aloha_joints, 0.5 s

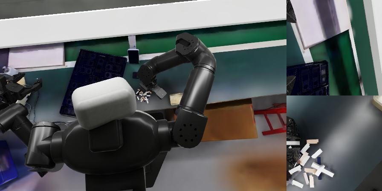R joints -94 -27 140 -105 55 -28 34, 292 -150 13, 0 1 -100, -66 76 0, 15. L joints 13 16 44 -131 -18 55 -80, 376 446 249, 74 -31 -60, -38 -92 1, 92. Camera 15 -100 1197, 20 -2 -98, -11 -99 0
[0.219, 0.279, 0.772, -2.283, -0.317, 0.956, -1.395, 1.00, -1.635, -0.473, 2.441, -1.835, 0.954, -0.486, 0.593, 0.17]

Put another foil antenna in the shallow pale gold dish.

[0.219, 0.279, 0.772, -2.283, -0.317, 0.956, -1.395, 1.00, -1.632, -0.469, 2.441, -1.830, 0.949, -0.485, 0.597, 0.05]
